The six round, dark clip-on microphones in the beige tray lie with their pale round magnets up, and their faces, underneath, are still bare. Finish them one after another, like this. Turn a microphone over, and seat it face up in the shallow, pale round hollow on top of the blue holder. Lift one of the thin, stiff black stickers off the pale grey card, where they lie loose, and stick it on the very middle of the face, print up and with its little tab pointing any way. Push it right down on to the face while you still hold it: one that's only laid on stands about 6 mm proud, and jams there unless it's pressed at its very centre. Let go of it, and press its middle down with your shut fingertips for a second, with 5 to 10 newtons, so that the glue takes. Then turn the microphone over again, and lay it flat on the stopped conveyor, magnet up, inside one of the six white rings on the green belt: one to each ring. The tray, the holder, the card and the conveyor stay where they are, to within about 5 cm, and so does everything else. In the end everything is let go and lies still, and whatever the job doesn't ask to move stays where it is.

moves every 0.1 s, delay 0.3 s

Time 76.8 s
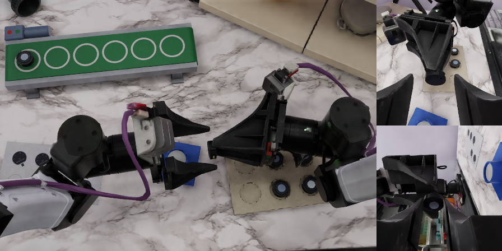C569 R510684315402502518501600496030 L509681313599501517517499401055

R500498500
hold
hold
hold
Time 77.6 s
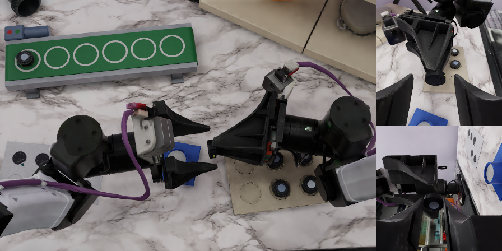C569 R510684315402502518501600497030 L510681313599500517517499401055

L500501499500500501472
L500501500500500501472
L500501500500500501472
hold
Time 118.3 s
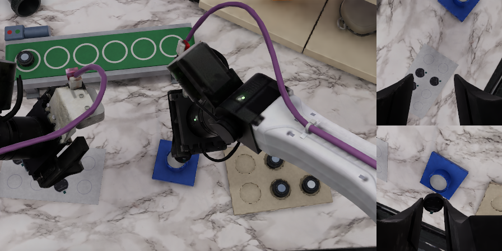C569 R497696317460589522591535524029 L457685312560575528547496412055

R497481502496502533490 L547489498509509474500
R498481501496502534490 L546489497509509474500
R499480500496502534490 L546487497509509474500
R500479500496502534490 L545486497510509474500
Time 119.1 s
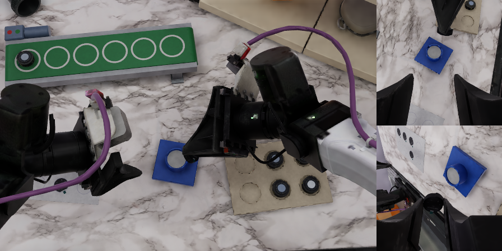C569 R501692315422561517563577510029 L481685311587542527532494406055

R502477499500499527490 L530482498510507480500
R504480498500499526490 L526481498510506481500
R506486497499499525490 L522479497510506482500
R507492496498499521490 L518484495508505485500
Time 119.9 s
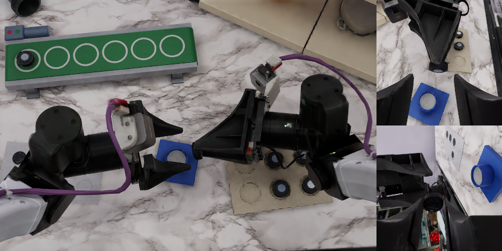C569 R504687315404522518523597500029 L499684313597512521521496402055

R506486495503499510490 L507491492503503495500
R506486495504499506490 L508492493502502496500
R506494496502499504490 L507495495501501497500
R506499496 L508496498
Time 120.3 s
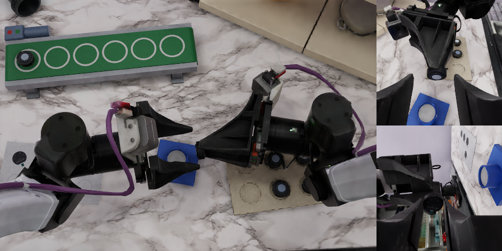C569 R505686315402506518505600495029 L503683313598504518518498402055

R505500497 L508495500
R503502497 L507493502502499498500
R501503498 L504493502502499498500
R500503500 L502493502502499498500
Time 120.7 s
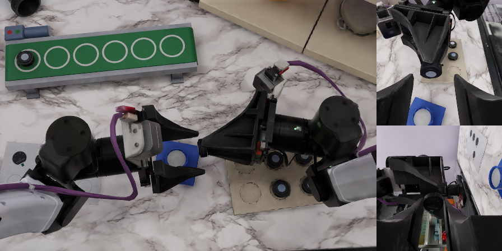C569 R506683315402501518501600498029 L505683311599503516516498401055

R500502501 L501494501
R500502501 L501495501
L501495501
L501495501
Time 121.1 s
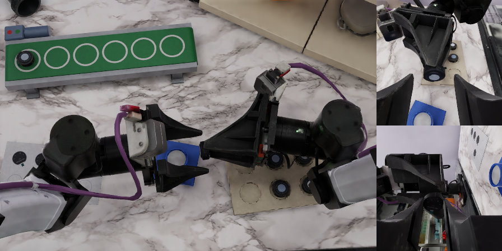C569 R506683314401500517500600498029 L506683311599503515516499401055

L501495500
L500495500
L500496500
L500497500
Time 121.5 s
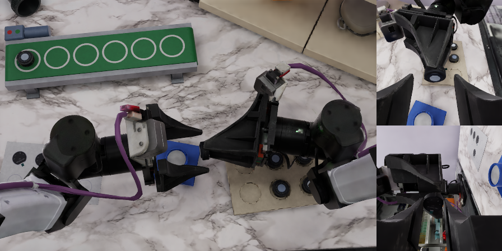C569 R506683314401500517500600498029 L507682312599503516516499401055

L500498500
hold
hold
hold
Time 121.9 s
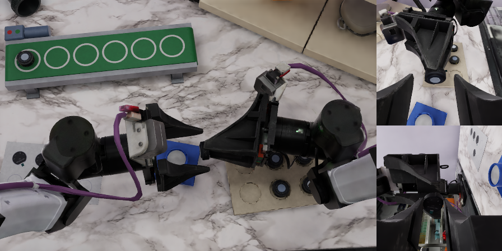C569 R506683314401500517500600498029 L507682312599502516516500401055

L500499500500500500460
L499500499500500500460
L500499500500500500460
L499499500500500500472
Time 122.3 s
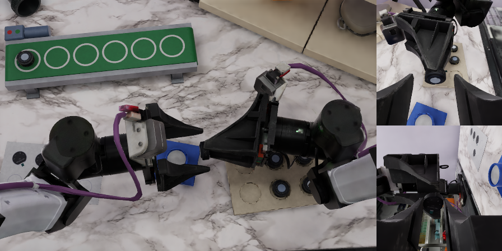C569 R506683314401500517500600498029 L507682312599501516516500401055

L499499500500500500472
L499500500500500500472
hold
hold
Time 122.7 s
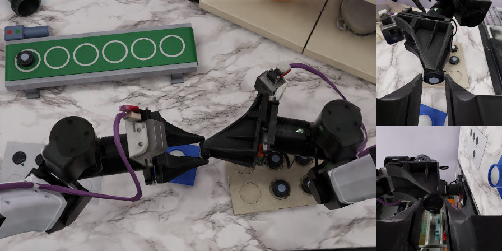C569 R506683314402500518500600498029 L507682312599501516516500401029

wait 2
R500500500500500499515
R500500500500500499515
R500500500500500500513
R500497500
R500495500
R500495500
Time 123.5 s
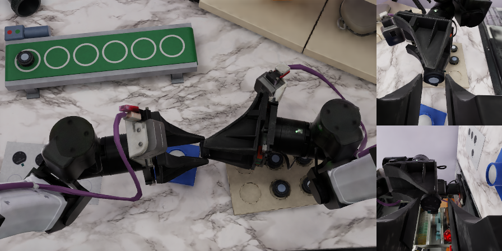C569 R506684314402502518501600496042 L507681312599501516516499401029

R500495500
R504496501
R509496502
R518497503503499495500 L495501502
R526499503504498489500 L489501504499499501490
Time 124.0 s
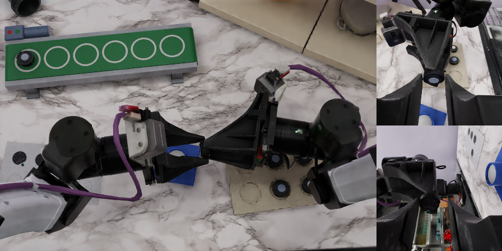C569 R506684314402502517501600497043 L507681312599501516516500401029

R528499502505496482500 L479502511497497507490
R528501500506494477500 L471504517494495513490
R524508499504493474500 L465508521490494520490
R525517496502492471500 L465512524488494524490
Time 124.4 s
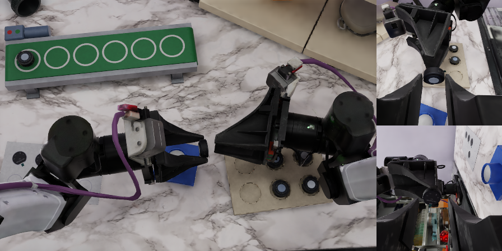C569 R512683316402505519505600501043 L506681313599501517517500401029

R527521492500492469500 L464520524485495527490
R529519491501492467500 L462529520481495529490
R530516490504493466500 L460533517480495530490
R530515488504492465500 L459532516480494529490
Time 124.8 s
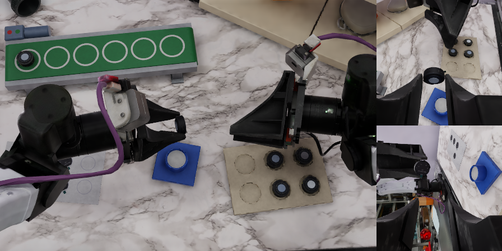C569 R518681319404520518523597512043 L496676321596513526527500404029

R529516485504492466500 L458531517481494529490
R527517485503493468500 L457534518480493530490
R524518486503494469500 L456534517480493530490
R523515489504494470500 L456531516480493529490
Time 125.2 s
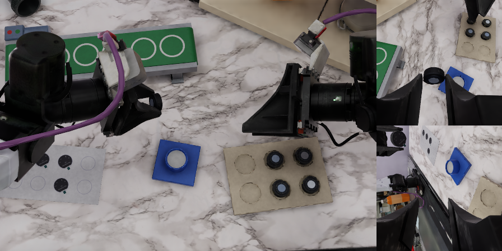C569 R525683322412544517547585522043 L487677331588537531535495406029

R519513492506494470500 L455528516481493529490
R516512493506493470500 L455526516481493529490
R514513494507493471500 L454526515481492529490
R513513496507494471500 L454525514481492528490
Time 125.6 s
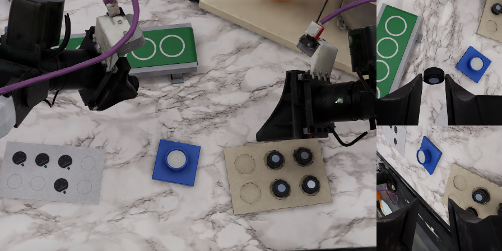C569 R532688320427566516568568528043 L476681340573560532545492411029

R512513497507494471500 L453524513481492528490
R511512498508495471500 L452523514481492528490
R510512499509495471500 L452523514481493528490
R510513500509496471500 L452523512481493528490
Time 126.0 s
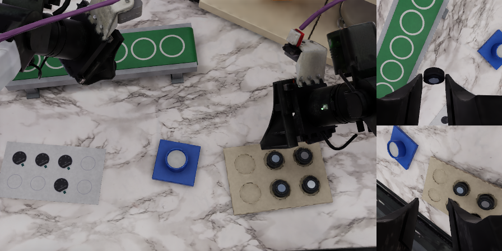C569 R534693319445581518580546537043 L466684350554579529555493417029

R509508500506497478500 L462521501483495521490
R509509500505498480500 L464520498483495520490
R509510501504499482500 L466518495484496518490
R507511500504498482500 L469515501486496517490
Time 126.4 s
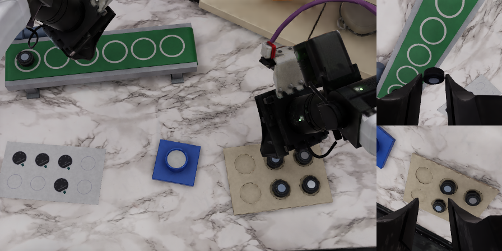C569 R535697319465591523586522546043 L456687360532591524563498423029

R504511499502498486500 L473516497487497514490
R504511499501499490500 L475517492486497512490
R505511500500500493500 L478515491487497511490
R503511499500500495500 L480513493488497510490
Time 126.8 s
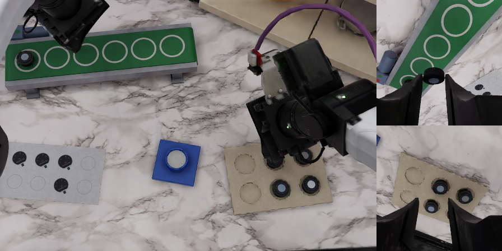C569 R536699319477593527587507549043 L449689364518597519567502426029

R503512497499499496500 L481514493489497509490
R502514495498499496500 L482514491489497508490
R502512495497499496500 L484515489489498507490
R502511495497499496500 L485515490490498505490
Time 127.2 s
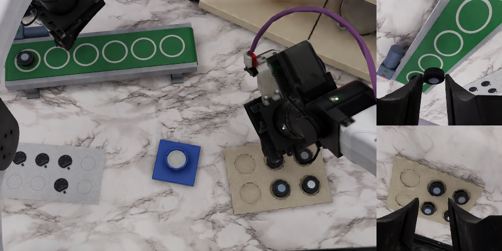C569 R537699320480593530587503548043 L445691366510598515568504427029

R502510495497499496500 L486516490491498504490
R502508495498499496500 L488515490491498504490
R502508495498499496500 L489512490492499503490
R502508495498499496500 L491512490492499503490
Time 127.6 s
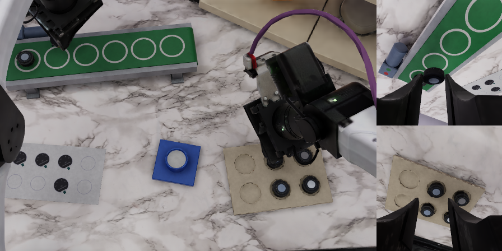C569 R537701320481594530587503548043 L443693367506599512569505428029

R502508495498499497500 L492511489492499502490
R502506496498499497500 L492511489492499502490
R502503497 L492511489492499502490
L493510491493499502490
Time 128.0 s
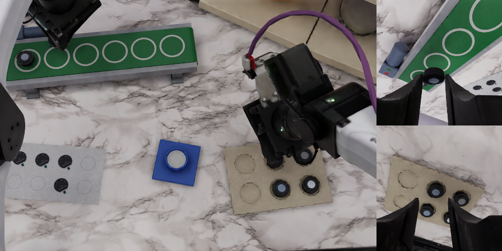C569 R537701320482594529587502549043 L442693367505599512569505428029

L495506493495500502490
L498501496
L500498498
L501497500
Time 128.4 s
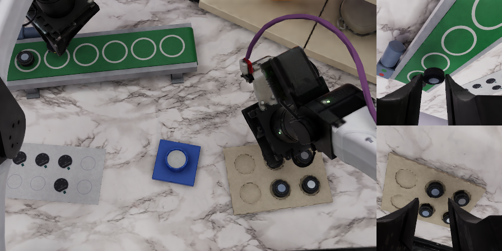C569 R537703319484595528587500549043 L441696365503600507570502429029

L501498501
L501498501
L501498501
L502498501
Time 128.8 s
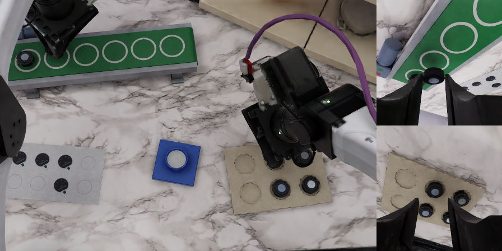C569 R537703319484595528587500549043 L440697364502600505570502429029

L502498501
L501498501
R499499501 L501498501
R499499501 L501498501
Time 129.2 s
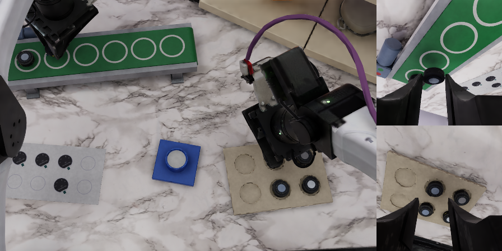C569 R538703319484595527587500549043 L440697364502600505570502429029

R499503502 L499501501
R499508502 L496505501
R499514503 L496507500
R499518503 L496508499
R499520502 L496504500
R499516502 L496499502
R499513504 L496498501
